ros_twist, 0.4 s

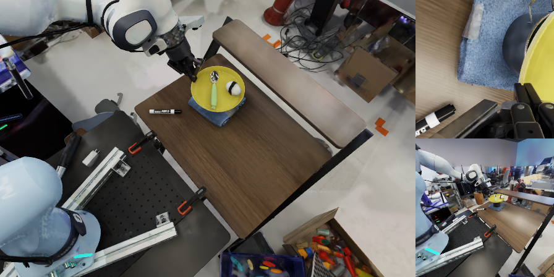R 566 186 116, 20 -29 -94, 42 -84 35, 3. Camera 245 -275 821, 27 33 -91, 77 -64 0

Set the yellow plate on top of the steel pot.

twist: {linear: {x: 0.016, y: 0.016, z: -0.019}, angular: {x: 0.00, y: 0.01, z: 0.03}}
gripper: {position: 0.000}
